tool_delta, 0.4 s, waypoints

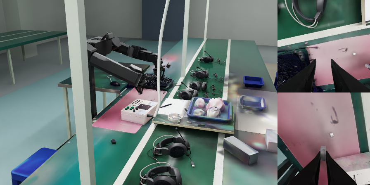R 12 724 1987, 9 99 13, 74 2 -67, 14. L 182 654 2148, 23 96 -13, -50 0 -87, 40. Camera 812, 0 34 94, 100 0 0

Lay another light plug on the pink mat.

R509490543500500498495 L500500500501500500499
